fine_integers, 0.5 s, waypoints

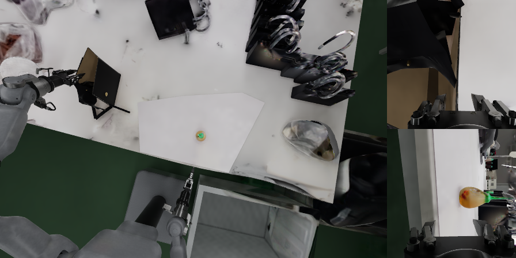R 390 -191 40, 95 -5 -31, 31 -2 95, 59. L 731 476 196, 63 -11 -77, 17 99 -1, 39. Camera 530 -156 1077, 8 2 -100, 25 -97 0
39007,-19054,3972,14733,13886,10082,5907,73074,47620,19578,2061,24376,-826,3934

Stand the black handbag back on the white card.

39018,-19053,3995,14725,13895,10077,6042,72990,47463,19532,2095,24415,-784,0
